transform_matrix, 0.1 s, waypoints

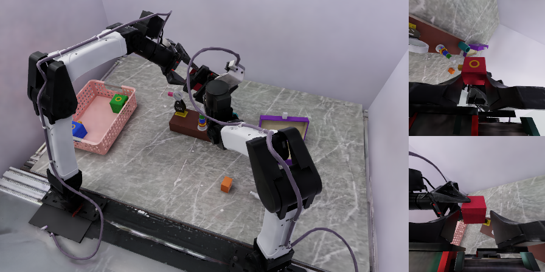R 413 25 239, 90 44 -1, 34 -71 -61, 82. L 425 59 244, 36 -70 -62, 48 -43 76, 54. Camera -211 -204 799, 59 21 -78, 33 -95 -1
right matrix: 0.276 0.342 0.898 0.413 -0.548 -0.712 0.439 0.025 0.790 -0.613 -0.009 0.239; gripper: 0.082
left matrix: 0.799 0.484 0.357 0.425 0.572 -0.430 -0.698 0.059 -0.184 0.762 -0.620 0.244; gripper: 0.054

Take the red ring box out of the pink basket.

right matrix: 0.274 0.343 0.898 0.413 -0.547 -0.713 0.439 0.025 0.791 -0.611 -0.007 0.240; gripper: 0.013
left matrix: 0.799 0.484 0.356 0.425 0.572 -0.431 -0.698 0.058 -0.185 0.762 -0.621 0.244; gripper: 0.013
